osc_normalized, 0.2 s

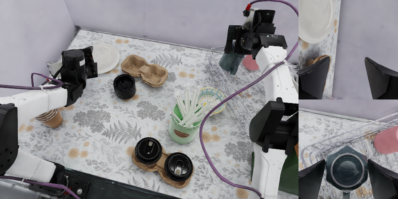R 641 -222 156, 77 14 -63, 18 -98 0, 75. L 453 330 165, 84 39 -37, 34 16 93, 66. Camera -31 -23 750, 51 13 -85, 24 -97 0

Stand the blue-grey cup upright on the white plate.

[-0.077, -0.005, 0.097, 0.041, -0.009, -0.040, 0.26, -0.012, -0.038, 0.026, -0.004, -0.022, -0.049, -0.99]
